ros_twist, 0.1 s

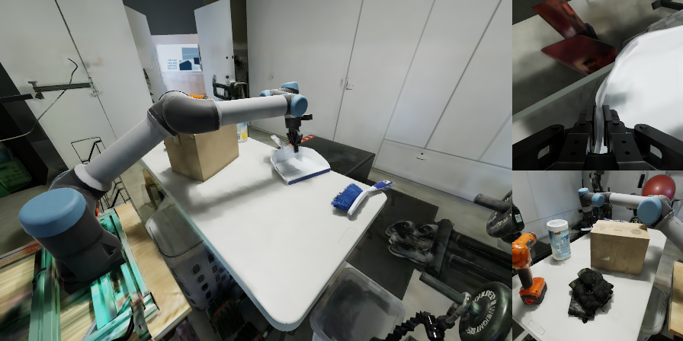R 856 -125 54, -5 -26 -96, -43 -86 26, 7. Camera 138 -602 447, 58 62 -53, 72 -69 -2

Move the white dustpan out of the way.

twist: {linear: {x: 0.000, y: 0.000, z: -0.006}, angular: {x: 0.00, y: 0.00, z: 0.00}}
gripper: {position: 0.000}
